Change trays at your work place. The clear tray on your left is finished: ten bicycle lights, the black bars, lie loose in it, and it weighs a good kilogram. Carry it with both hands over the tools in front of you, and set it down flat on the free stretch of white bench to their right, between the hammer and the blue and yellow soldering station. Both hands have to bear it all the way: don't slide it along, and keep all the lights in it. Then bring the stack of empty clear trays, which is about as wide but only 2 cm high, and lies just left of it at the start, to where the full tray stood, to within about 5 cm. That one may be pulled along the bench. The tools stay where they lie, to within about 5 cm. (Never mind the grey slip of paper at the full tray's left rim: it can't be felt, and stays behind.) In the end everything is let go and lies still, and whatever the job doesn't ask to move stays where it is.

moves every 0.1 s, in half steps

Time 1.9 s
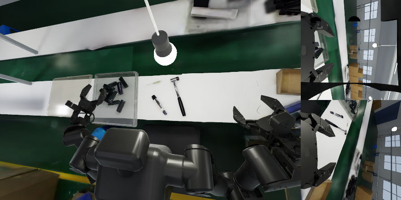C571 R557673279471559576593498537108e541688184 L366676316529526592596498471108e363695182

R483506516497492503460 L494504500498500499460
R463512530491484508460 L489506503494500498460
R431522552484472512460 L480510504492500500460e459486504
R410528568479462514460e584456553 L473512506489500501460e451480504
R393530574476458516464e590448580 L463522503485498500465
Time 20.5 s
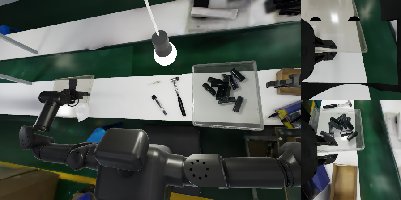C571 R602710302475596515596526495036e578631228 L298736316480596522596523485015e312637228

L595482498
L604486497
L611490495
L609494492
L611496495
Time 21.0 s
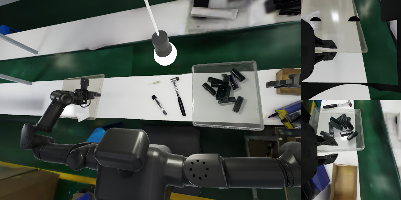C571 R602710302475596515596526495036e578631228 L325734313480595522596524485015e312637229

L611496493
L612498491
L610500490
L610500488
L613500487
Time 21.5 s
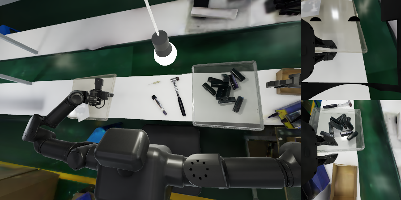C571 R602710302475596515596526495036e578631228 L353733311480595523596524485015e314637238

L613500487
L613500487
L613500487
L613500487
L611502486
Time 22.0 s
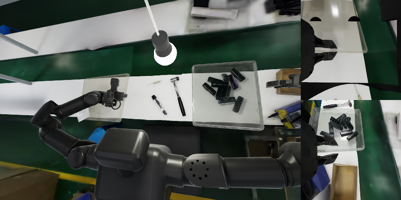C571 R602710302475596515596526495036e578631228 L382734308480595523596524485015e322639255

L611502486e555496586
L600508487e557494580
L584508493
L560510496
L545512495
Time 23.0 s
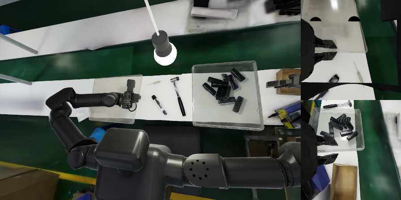C571 R602710302475596515596526495036e578631228 L405737305480595523596524484014e336640273

L503496505
L501496503
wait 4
L500500500500500500523
L500498500500500500523
L504484495500500500519
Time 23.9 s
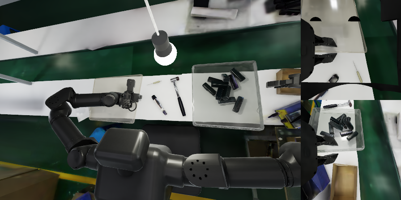C571 R602710302475596515596526495036e578631228 L405737305480595523596524484029e336640273

L507468492498500499507
L512444487e501456504
L513426485e501444504
L515420486
L515422486
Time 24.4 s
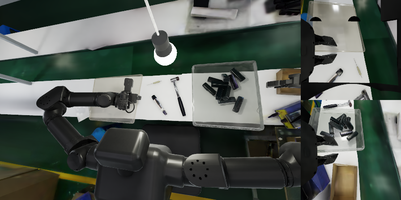C571 R602710302475596515596526495036e578631228 L408720300480596521596524484035e336630274

L513438492
L510456495e508446500
L503480497e510456503
L497492503
hold
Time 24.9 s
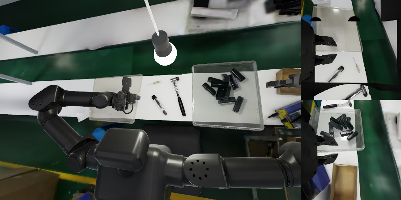C571 R602710302475596515596526495036e578631228 L410713299481596522596523484035e337622274

hold
hold
hold
hold
hold
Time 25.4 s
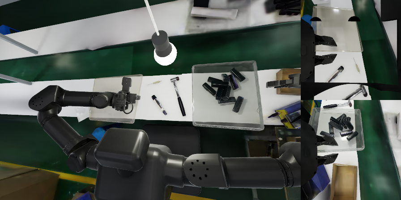C571 R602710302475596515596526495036e578631228 L410713299481596522596523484035e337622274

hold
hold
hold
hold
hold
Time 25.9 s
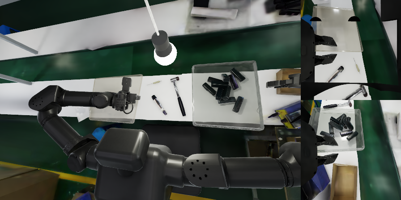C571 R602710302475596515596526495036e578631228 L410713299481596522596523484035e337622274

hold
hold
hold
hold
hold
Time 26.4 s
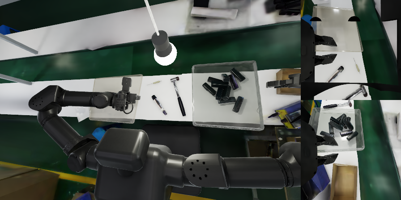C571 R602710302475596515596526495036e578631228 L410713299481596522596523484035e337622274

done
